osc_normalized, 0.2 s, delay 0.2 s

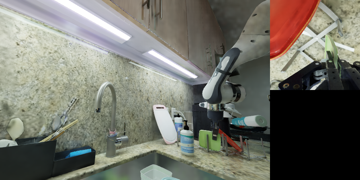R 516 -364 86, 12 -20 -97, -17 96 -22, 5. Camera 409 455 230, 67 -72 18, -74 -67 4

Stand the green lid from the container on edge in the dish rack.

[0.000, 0.002, 0.026, -0.003, 0.006, 0.000, 0.13]
